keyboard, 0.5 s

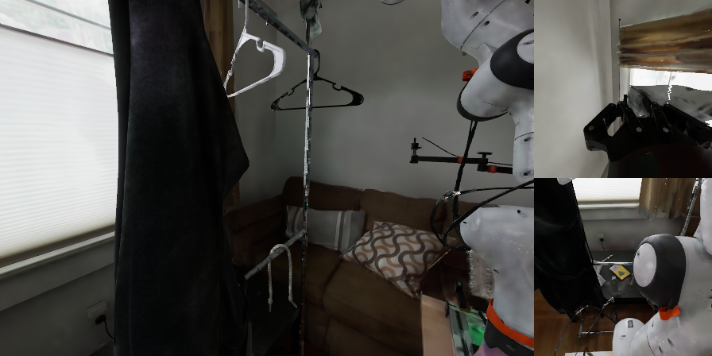R 191 -606 821, -77 -39 51, -32 92 21, 36. Camera 840, 0 19 98, 100 -1 0

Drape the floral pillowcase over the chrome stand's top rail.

> a75 f41 w41 j1 x35
